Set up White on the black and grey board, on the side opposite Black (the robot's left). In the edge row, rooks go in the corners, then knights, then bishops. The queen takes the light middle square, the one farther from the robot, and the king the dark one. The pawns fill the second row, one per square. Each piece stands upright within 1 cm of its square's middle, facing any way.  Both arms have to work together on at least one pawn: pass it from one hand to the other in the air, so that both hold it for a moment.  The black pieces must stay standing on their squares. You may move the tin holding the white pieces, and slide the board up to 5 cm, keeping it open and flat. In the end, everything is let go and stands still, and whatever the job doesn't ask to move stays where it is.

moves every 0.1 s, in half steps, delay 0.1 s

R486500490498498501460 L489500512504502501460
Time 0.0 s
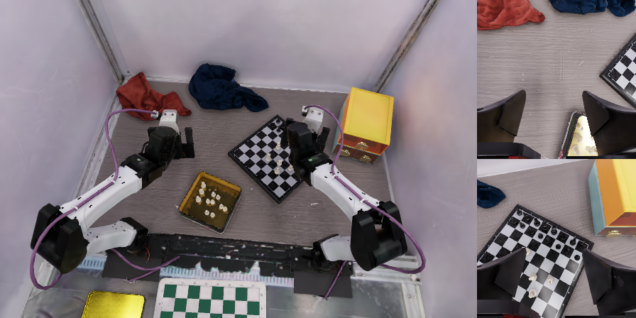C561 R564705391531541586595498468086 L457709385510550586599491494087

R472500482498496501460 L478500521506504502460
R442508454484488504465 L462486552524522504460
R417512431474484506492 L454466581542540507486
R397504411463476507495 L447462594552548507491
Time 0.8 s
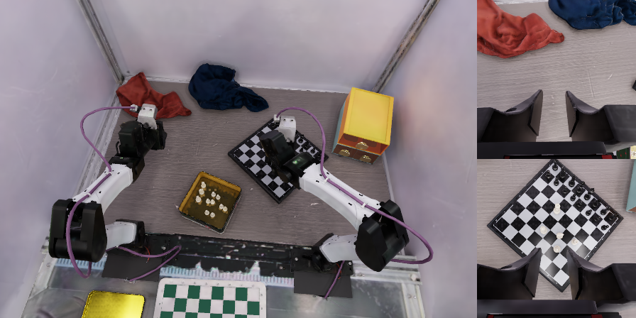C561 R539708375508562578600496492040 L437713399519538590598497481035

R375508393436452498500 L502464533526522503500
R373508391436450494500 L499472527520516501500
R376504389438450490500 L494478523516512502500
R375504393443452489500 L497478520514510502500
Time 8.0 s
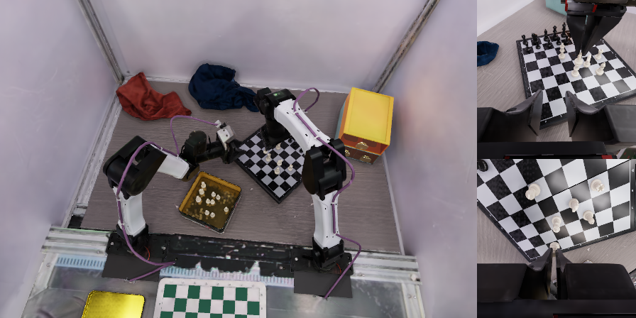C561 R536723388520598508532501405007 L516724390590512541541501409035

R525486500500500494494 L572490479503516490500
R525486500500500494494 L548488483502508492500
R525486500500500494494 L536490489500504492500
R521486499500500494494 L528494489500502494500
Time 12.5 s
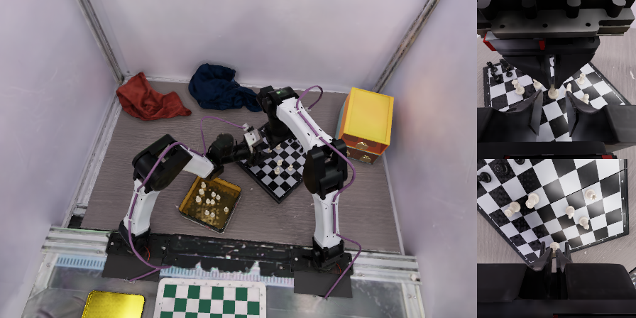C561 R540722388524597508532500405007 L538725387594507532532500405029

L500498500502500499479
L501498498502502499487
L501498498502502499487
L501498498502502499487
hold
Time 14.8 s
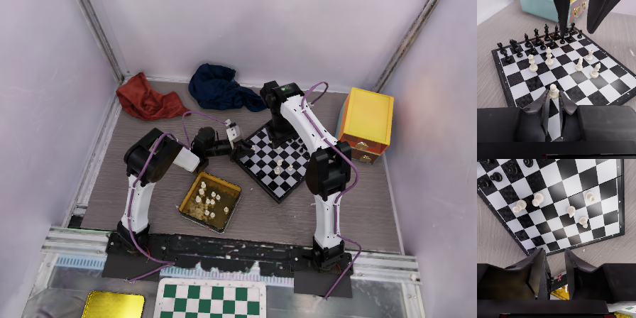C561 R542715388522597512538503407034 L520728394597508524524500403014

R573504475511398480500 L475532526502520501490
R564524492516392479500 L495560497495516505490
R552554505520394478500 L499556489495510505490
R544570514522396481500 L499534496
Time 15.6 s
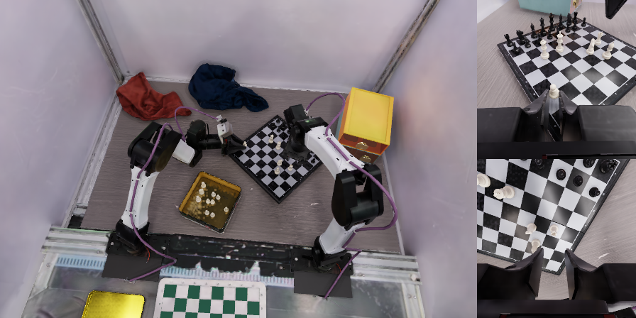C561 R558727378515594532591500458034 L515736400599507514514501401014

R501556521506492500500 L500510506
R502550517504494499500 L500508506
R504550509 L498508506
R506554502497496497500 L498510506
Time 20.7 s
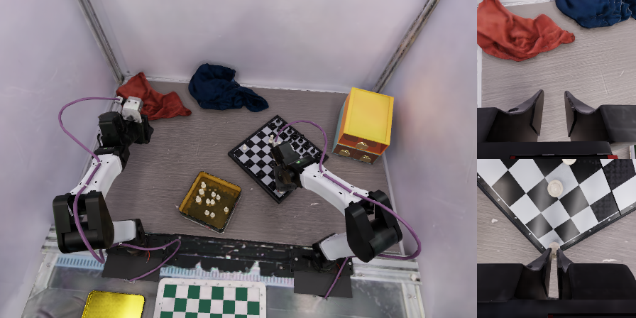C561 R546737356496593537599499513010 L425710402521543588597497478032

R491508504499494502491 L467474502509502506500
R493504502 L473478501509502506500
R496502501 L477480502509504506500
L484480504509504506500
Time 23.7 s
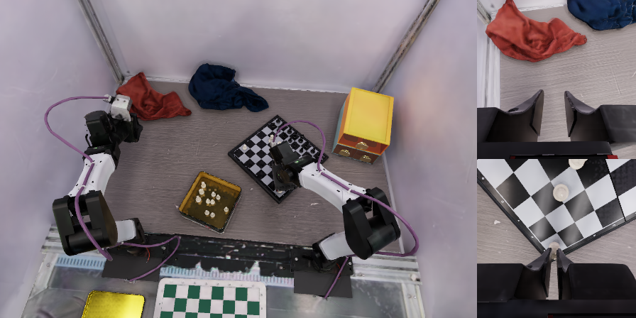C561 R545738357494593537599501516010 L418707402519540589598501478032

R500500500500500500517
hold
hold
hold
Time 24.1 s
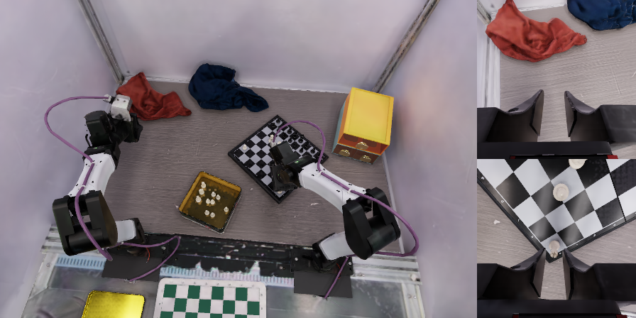C561 R545738357494593536599501516028 L418707402519540589598501478032

hold
R500482500
R500464500
R498442531500492500500
R493420568503482503500
R485428614509478504512
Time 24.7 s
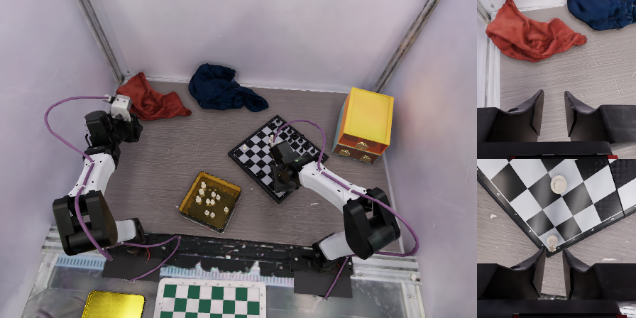C561 R545736356495594534598499518028 L418707402519540589598501478032

R489458629507478504512
R495498600501484502509
R496518571501488502500
R495518544505492503500
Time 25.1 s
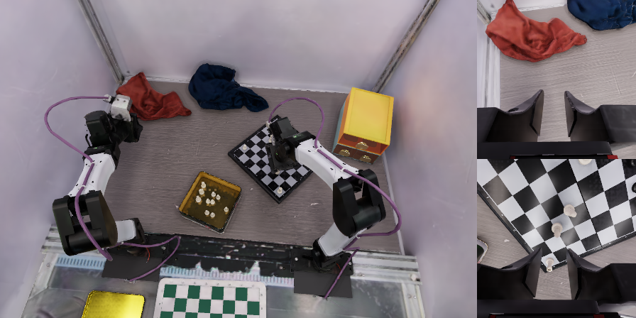C561 R544732372492594533597500524039 L418707402519540589598501478032

R492512537511494507500
R493510533513496507500
R495514526511498507500
R500520516505498503500
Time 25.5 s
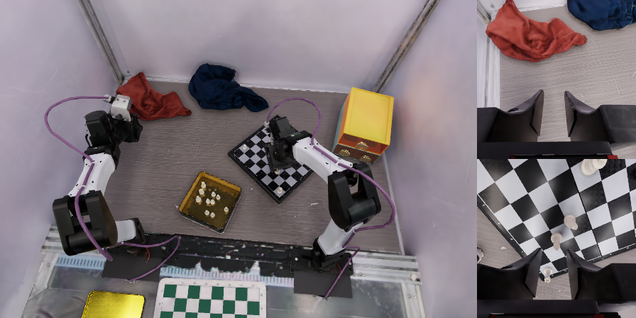C561 R543735375491594534596500526039 L418707402519540589598501478032

R500522515
R500514516
R500506516505500503500
R500498516505500503500
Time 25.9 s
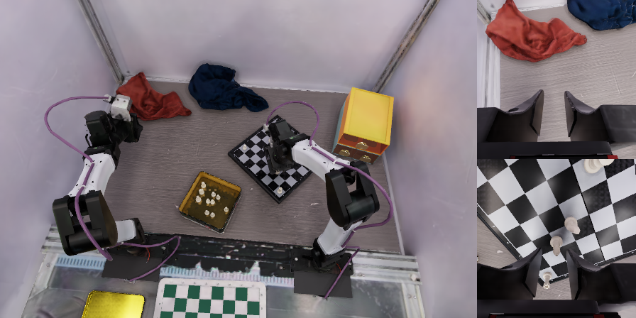C561 R543739374491594533596500527039 L418707402519540589598501478032

R500496516505500503500
R500498515505500503500
R500496515505500503500
R500498515
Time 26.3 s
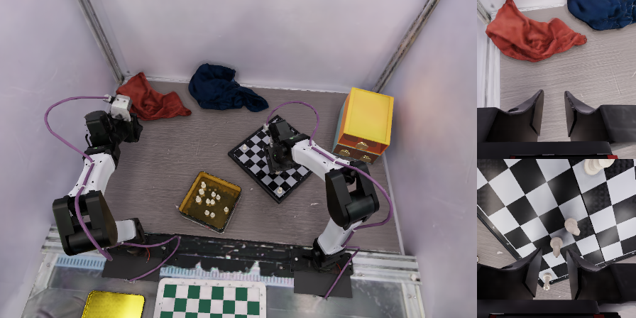C561 R543739375491593534596500527039 L418707402519540589598501478032

R502498509
R498500506
R499500502
hold
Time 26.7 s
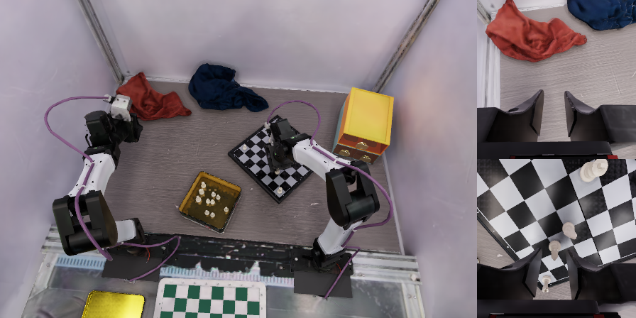C561 R543738377490593536596501526039 L418707402519540589598501478032

hold
hold
R500500500500500500461
R501500498500500500461
R501500498500500500474
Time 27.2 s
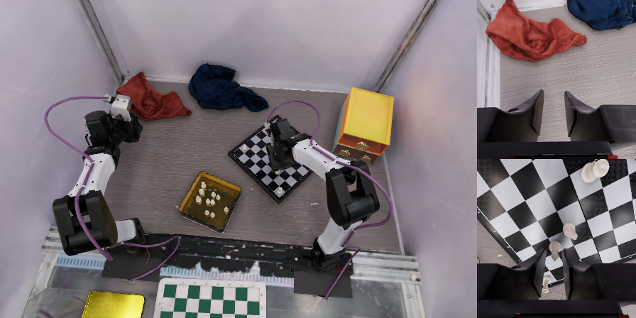C561 R543738377489593536596501527018 L418707402519540589598501478032

R501500498500500500492
R501500498500500500492
R501500498500500500492
R500484500
R500466500
R484446483498482499492
R467426469498462499492
R440430460504456501492
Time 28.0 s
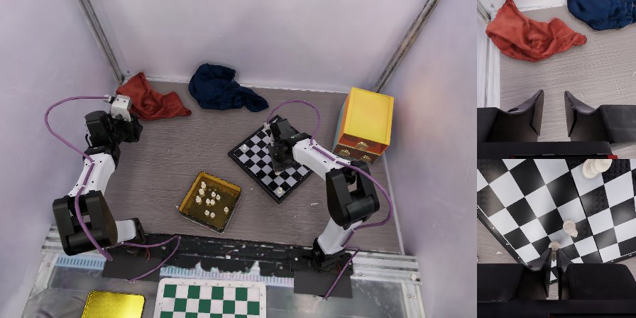C561 R544738375489594533596500529009 L418707402519540589598501478032

R421442453507456504492
R435472463507468504492
R462498478505482503492
R490514491504494501492
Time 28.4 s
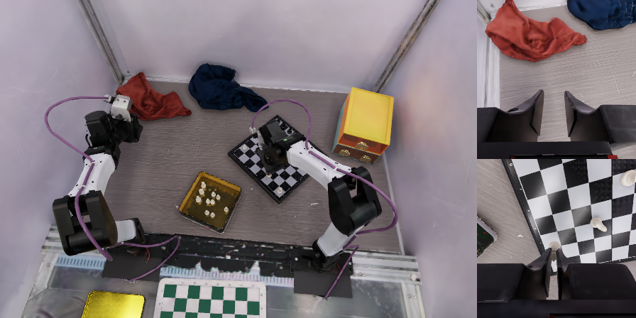C561 R534733369482593532588501548009 L418707402519540589598501478032

R499518498
R495510503
R494506507505498503492
R492502506
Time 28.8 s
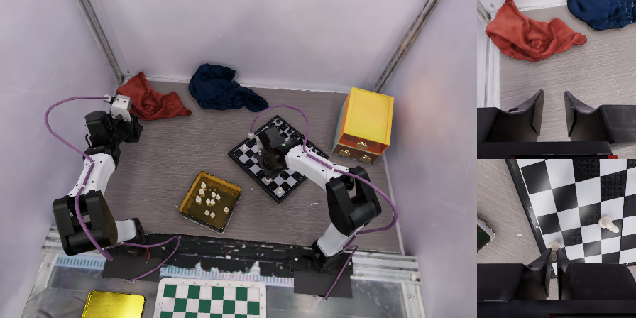C561 R534736368482593531587501549009 L418707402519540589598501478032

R493502504
R495504503
R496506499500500500492
R496504501
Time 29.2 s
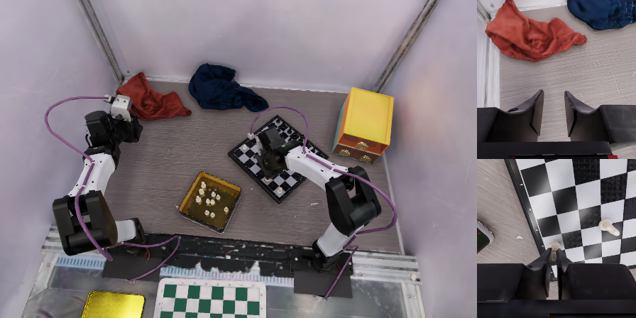C561 R533737368481593532587501549009 L418707402519540589598501478032

R496502501
R496502501
hold
R496500501
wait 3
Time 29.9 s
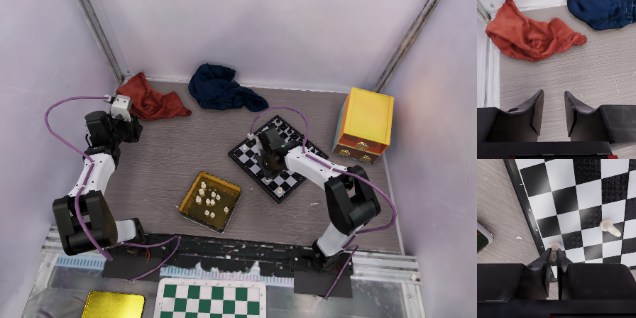C561 R533738368481593532587501549009 L418707402519540589598501478032

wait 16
R499498502500500500520
R500498500500500500520
R500500500500500500518
hold
hold
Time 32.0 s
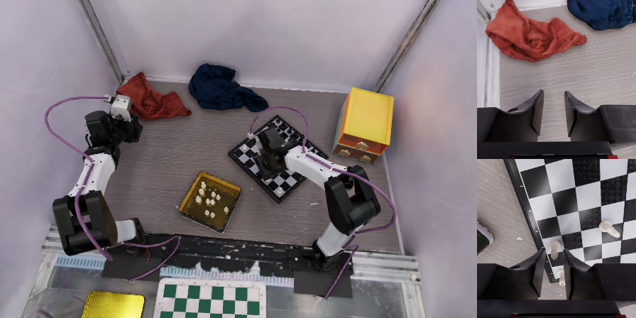C561 R533737368481593532587501549028 L418707402519540589598501478032

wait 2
R501482498
R501464498
R493426486499492498500
R489396472495484497500
R442404444497468497506
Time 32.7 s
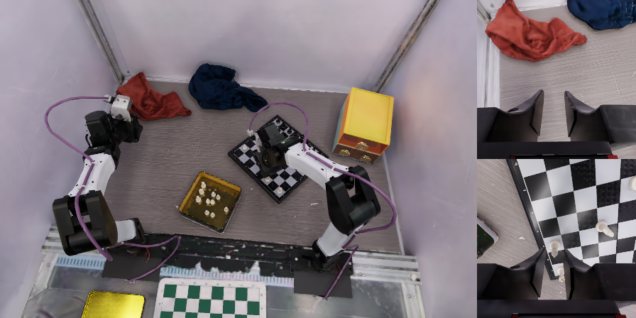C561 R532733370481593532587501549028 L418707402519540589598501478032

R399424420501454498506
R368460395499440498500
R363484390497434495500
R367494401497434495500
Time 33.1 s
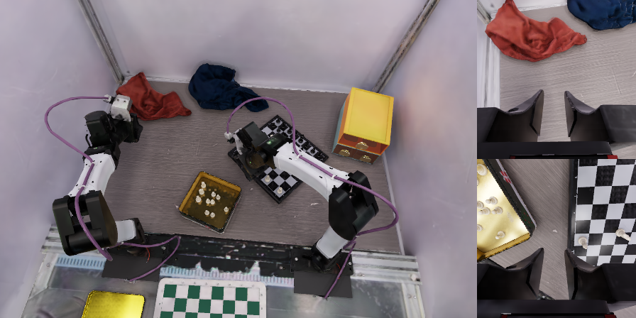C561 R514721360473592529573501568034 L418707402519540589598501478032

R366504409497434495500
R364514411499438496500
R362516412501442496500
R384538429501454498500
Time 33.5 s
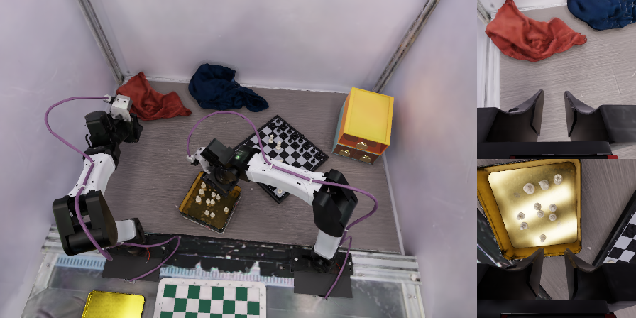C561 R491722346465592519548500588034 L418707402519540589598501478032

R406560447502466501500
R452574471501480498500
R476574488502488501500
R495564497502492501500
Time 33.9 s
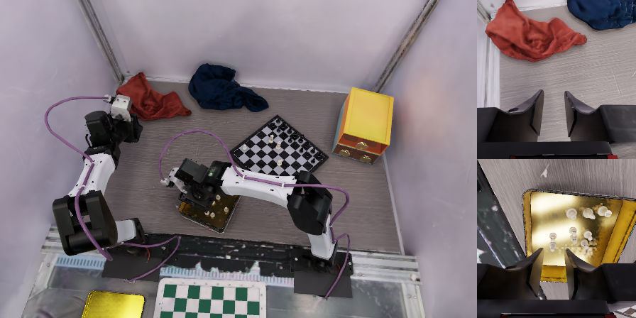C561 R476730336463592512533501594034 L418707402519540589598501478032

R505558495501494498500
R504548499
R505542497
R509542496501494496500
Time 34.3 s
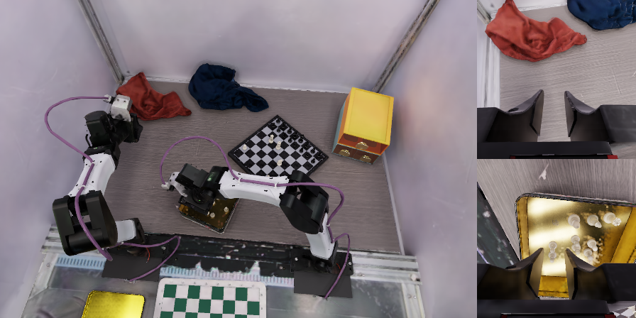C561 R475736337463592512533501594034 L418707402519540589598501478032

R514542495499494496500
R514534495500494494500
R514528495499494496500
R512520495499494496500
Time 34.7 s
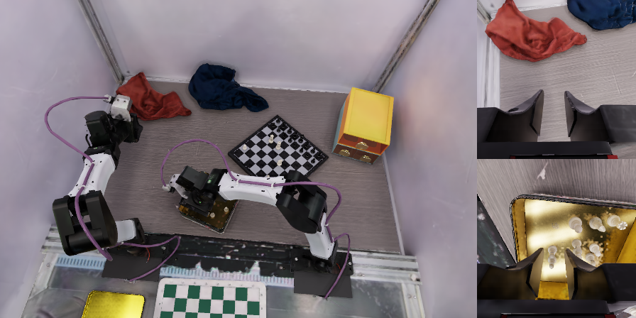C561 R475739337463592512533501594034 L418707402519540589598501478032

R514518495499494496500
R514518493500494494500
R514518493500494494500
R514516493499496496500
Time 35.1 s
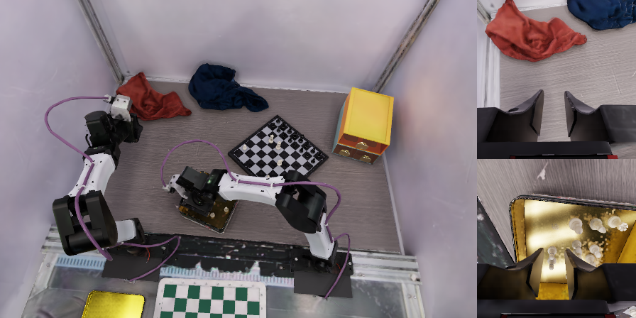C561 R475740337463592512532500595034 L418707402519540589598501478032

R511512497
R507506498
hold
R496496499
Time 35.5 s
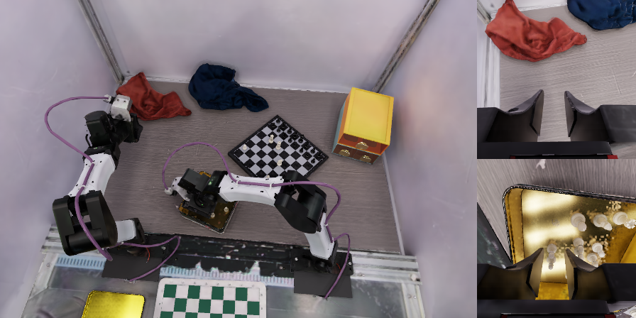C561 R477742336465593511531500595034 L418707402519540589598501478032

hold
hold
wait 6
R499498502500500500466
R499498502500500500466
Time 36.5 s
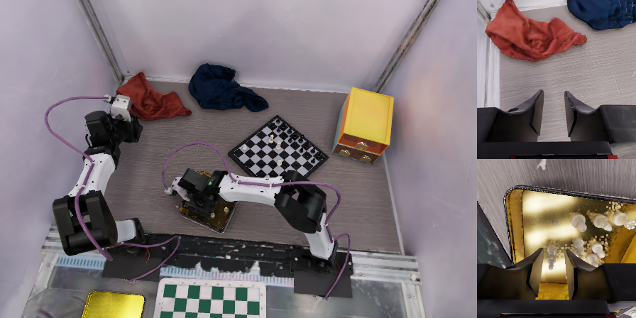C561 R477742336465593511531500595028 L418707402519540589598501478032

R499498502500500500478
R498498499500500500494
R499498502500500500494
R499498502500500500494
R500480500
R501464496
R513428505501506496494
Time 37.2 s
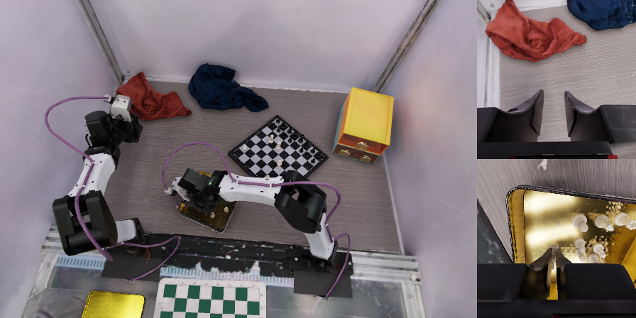C561 R477742336465593511530501595007 L418707402519540589598501478032

R525394515499512496494
R545386557500526500494
R567390594503538503494
R591424627503552503494
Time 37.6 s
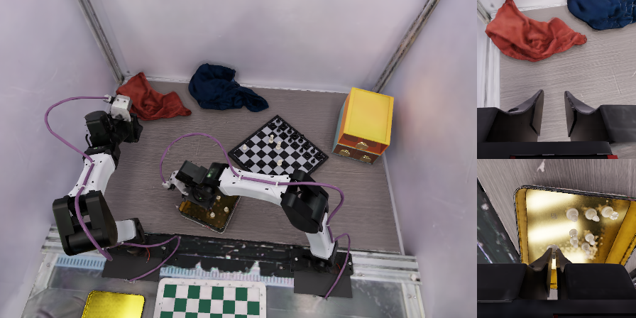C561 R479732339466593511534501594007 L418707402519540589598501478032

R601454638502558501494
R600474631501560498494
R597478629502560499494
R590478631502560501494
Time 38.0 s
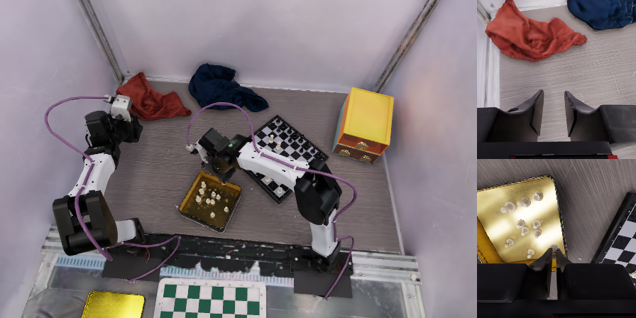C561 R494726361470593521559501580007 L418707402519540589598501478032

R591486633502558499494
R591502635501552498494
R591514633499548496494
R578534613499534496494
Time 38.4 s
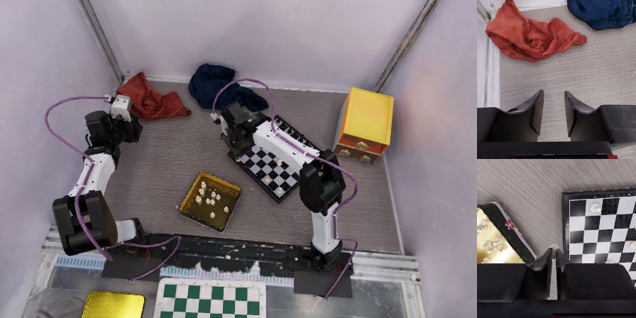C561 R507723383475592530579501561007 L418707402519540589598501478032

R562548595501524498494
R537554555501514498494
R514552533502506499494
R500542516
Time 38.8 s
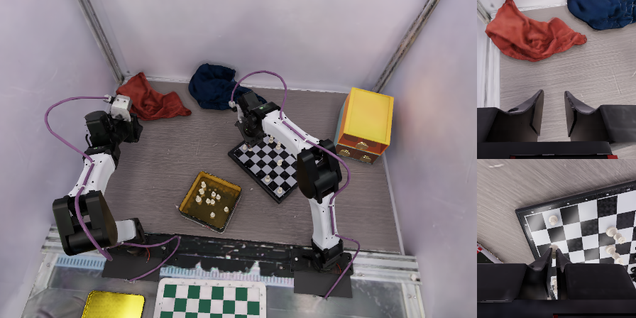C561 R518730396481593532587501549007 L418707402519540589598501478032

R498544506
R502542501
R502538501
R502532501
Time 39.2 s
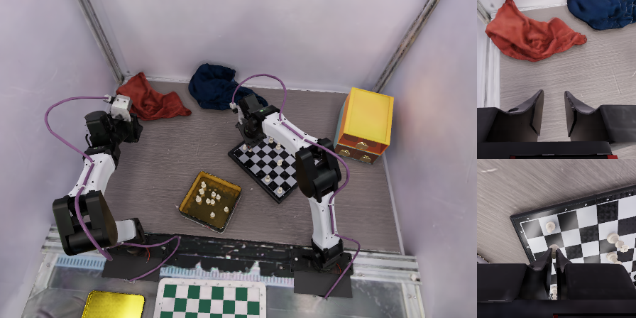C561 R518734397480592533588501548007 L418707402519540589598501478032

R502530501
R502530499497500495494
R503528497
R505524497
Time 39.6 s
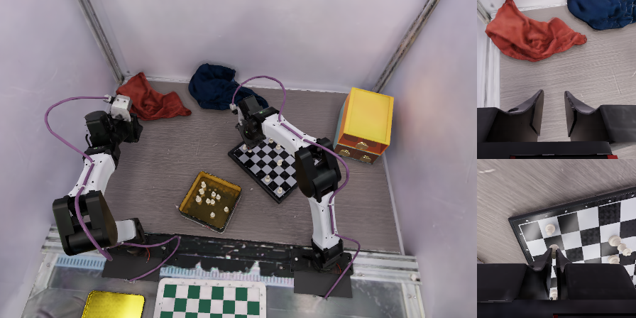C561 R517736398480592533588501548007 L418707402519540589598501478032

R502518499
R502516499
R504514499
R502514499
R502514499
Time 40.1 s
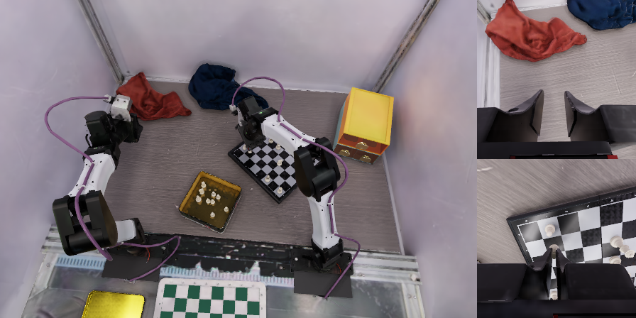C561 R518737397481592533588501548007 L418707402519540589598501478032

R502512499
R502508499
R502504499
hold
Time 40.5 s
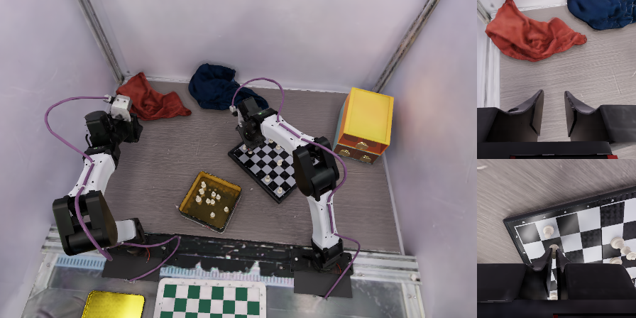C561 R518738398482593533588500548007 L418707402519540589598501478032

hold
hold
R499500498500498500522
R499500498500498500522
R500500500500500500519
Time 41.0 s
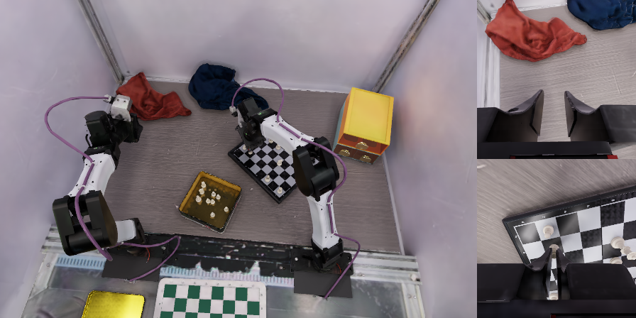C561 R518739397482593532588500548017 L418707402519540589598501478032

hold
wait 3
R498482501
R498466501
R491436485500494500500
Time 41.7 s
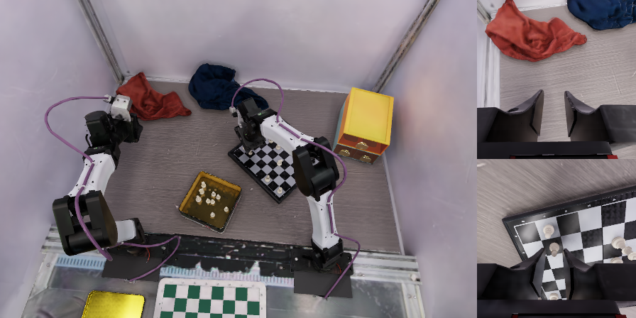C561 R518739397482593532588500548028 L418707402519540589598501478032

R483408469500488500500
R457412429501474502506
R436418395505462503506
R421430366505450505505
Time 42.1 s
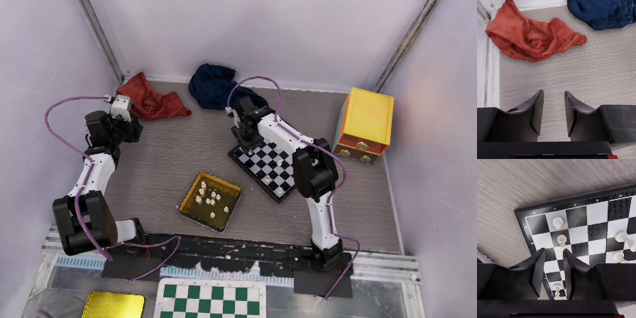C561 R515734392482594529584499554031 L418707402519540589598501478032

R419448351503444505500
R422466354500442506500
R428478357500440506500
R425478361500442506500
